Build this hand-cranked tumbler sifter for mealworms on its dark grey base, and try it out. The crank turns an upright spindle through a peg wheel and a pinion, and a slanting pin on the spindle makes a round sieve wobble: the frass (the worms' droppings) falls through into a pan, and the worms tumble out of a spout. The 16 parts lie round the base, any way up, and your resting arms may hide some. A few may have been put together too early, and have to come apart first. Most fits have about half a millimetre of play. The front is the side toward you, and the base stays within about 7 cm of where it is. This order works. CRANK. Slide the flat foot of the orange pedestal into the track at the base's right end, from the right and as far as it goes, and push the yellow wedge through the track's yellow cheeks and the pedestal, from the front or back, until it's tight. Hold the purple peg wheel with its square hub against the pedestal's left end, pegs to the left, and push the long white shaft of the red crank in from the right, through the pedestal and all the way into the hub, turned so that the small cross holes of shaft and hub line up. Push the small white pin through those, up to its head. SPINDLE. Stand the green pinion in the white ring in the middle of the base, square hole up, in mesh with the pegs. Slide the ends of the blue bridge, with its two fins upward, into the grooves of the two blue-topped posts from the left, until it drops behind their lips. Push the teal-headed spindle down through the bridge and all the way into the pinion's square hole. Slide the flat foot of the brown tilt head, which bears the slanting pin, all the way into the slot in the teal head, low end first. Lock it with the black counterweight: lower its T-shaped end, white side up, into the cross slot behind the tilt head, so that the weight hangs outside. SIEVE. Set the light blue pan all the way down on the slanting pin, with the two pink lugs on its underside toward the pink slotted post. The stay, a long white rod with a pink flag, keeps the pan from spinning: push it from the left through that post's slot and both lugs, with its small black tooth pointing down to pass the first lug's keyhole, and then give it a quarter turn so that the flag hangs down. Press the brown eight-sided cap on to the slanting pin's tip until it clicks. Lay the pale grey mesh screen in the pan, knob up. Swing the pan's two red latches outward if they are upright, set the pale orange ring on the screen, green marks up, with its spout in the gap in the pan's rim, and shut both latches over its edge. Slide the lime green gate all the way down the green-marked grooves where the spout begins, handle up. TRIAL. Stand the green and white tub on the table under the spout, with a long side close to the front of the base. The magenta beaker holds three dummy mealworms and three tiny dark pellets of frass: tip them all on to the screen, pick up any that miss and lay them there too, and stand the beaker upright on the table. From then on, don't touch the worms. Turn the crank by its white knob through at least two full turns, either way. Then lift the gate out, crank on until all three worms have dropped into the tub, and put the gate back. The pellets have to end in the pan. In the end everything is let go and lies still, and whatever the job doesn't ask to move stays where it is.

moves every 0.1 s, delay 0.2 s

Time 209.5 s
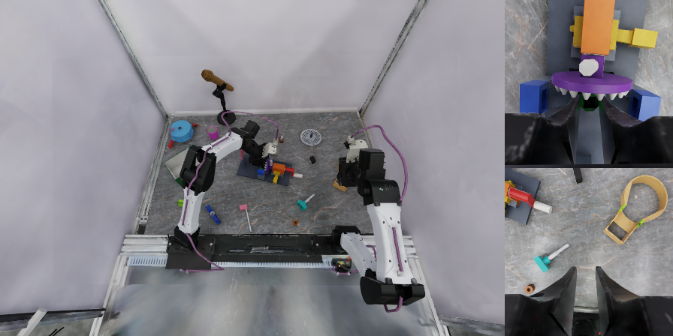C560 R580688350496570571600501505023 L504730385565575487481500402020

L500506501
L500505501
L500504501
L500504501
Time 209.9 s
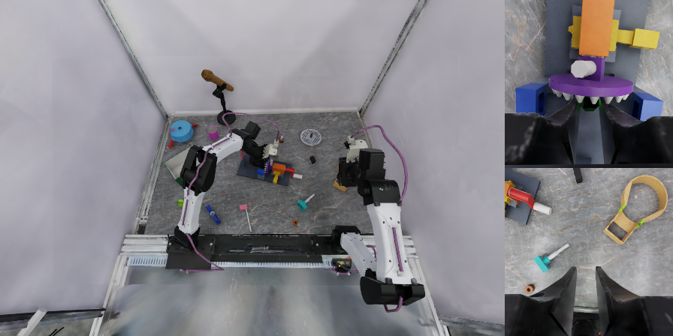C560 R580688350496570571600501505023 L504732385564576488480501402020

L500504501
L500504501
L500504501
L500503501
L500503501
L500503501
